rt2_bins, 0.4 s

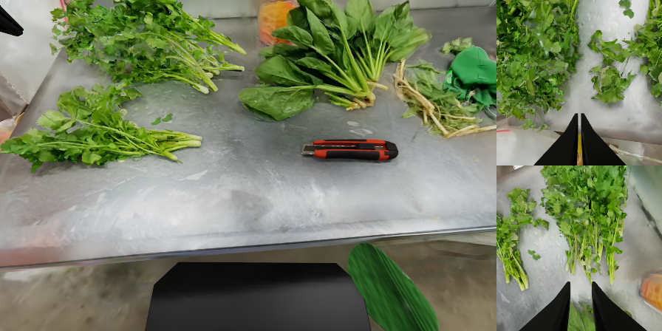R 608 94 197, 20 46 -87, 92 -40 0, 22. L 553 373 143, 30 -36 -89, -95 -3 -30, 3. Base. Camera 220 24 318, 50 1 -86, 1 -100 0

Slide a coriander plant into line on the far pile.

0 128 128 128 128 128 128 198 146 138 103 128 128 129 244 128 128 128
